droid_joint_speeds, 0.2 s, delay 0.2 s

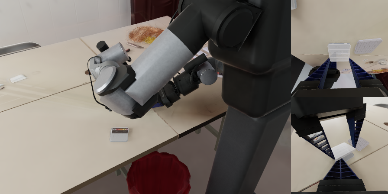R joints -26 -10 59 -79 -27 21 -102, 297 192 14, 34 80 -50, 92 -39 0, 0. L joints -15 50 -19 -97 75 72 -23, 314 204 42, 4 -45 -89, 99 10 -1, 68. Camera -401 645 727, 66 -42 -62, -54 -84 1

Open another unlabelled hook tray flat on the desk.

[-0.03, -0.02, 0.03, -0.04, 0.07, -0.01, 0.13, 1.00, 0.00, 0.00, 0.00, 0.00, 0.00, 0.00, 0.00, 0.37]
